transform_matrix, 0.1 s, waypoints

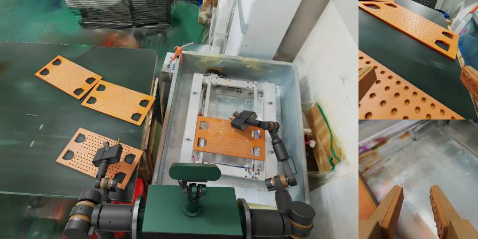R 689 -298 -13, 59 48 -65, 69 -72 10, 22. L 426 432 90, 94 1 -35, 12 -95 30, 72. Camera -113 49 1237, 52 1 -85, 3 -100 1
right matrix: 0.416 0.688 0.595 0.689 0.504 -0.719 0.479 -0.298 0.757 0.101 -0.646 -0.013; gripper: 0.022
left matrix: 0.323 0.125 0.938 0.426 0.325 -0.946 0.014 0.432 0.889 0.300 -0.346 0.090; gripper: 0.072

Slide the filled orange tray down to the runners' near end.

right matrix: 0.396 0.720 0.570 0.682 0.527 -0.687 0.500 -0.298 0.752 0.103 -0.651 -0.014; gripper: 0.021
left matrix: 0.324 0.125 0.938 0.427 0.324 -0.946 0.014 0.432 0.889 0.299 -0.347 0.089
